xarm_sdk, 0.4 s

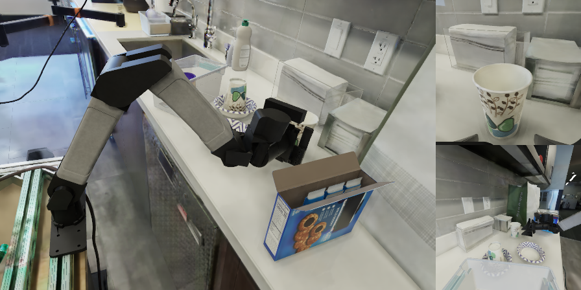R 556 -25 48, 86 49 -13, 50 -87 0, 74. Camera 111 -522 463, 35 75 -56, 92 -37 9
arm.set_servo_cartesian([556.0, -25.5, 47.9, 178.5, -82.5, 31.3])
arm.set_gripper_position(850)

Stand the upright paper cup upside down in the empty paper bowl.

arm.set_servo_cartesian([557.9, -20.7, 24.5, 187.8, -81.0, 23.3])
